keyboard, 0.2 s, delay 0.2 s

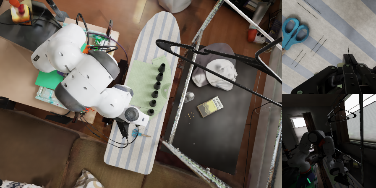R -42 1239 40, 1 100 -1, -40 1 92, 1. Camera 1425, 0 99 16, 100 0 0

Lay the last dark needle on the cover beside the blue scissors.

> s21 e5 x1
